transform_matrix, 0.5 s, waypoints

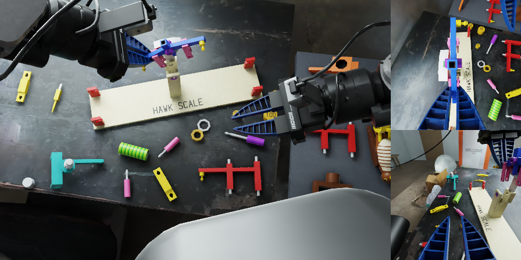R 330 -127 147, 8 95 -30, 100 -9 -3, 19. L 484 18 186, -1 -61 -79, -100 3 -1, 8. Camera 126 7 869, 28 -7 -96, -23 -97 0
right matrix: 0.055 0.996 0.077 0.330 0.299 -0.090 0.950 -0.127 0.953 -0.029 -0.303 0.147; gripper: 0.019
left matrix: -0.029 -0.999 -0.014 0.484 -0.788 0.032 -0.615 0.018 0.615 -0.007 -0.788 0.186; gripper: 0.008

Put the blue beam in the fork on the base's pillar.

right matrix: 0.055 0.996 0.077 0.330 0.300 -0.090 0.950 -0.128 0.952 -0.029 -0.303 0.148
left matrix: -0.029 -0.999 -0.018 0.484 -0.798 0.034 -0.601 0.020 0.601 -0.003 -0.799 0.160; gripper: 0.000
